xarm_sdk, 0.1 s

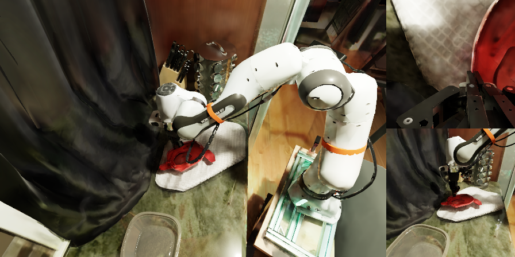R 582 177 66, -1 -1 -100, -92 38 1, 3. Camera 207 598 880, 35 -53 -78, -84 -55 0
arm.set_servo_cartesian([581.6, 176.7, 66.1, 179.4, -0.8, -112.6])
arm.set_gripper_position(30)

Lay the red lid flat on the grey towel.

arm.set_servo_cartesian([583.8, 178.7, 66.1, 179.7, -0.3, -112.3])
arm.set_gripper_position(0)
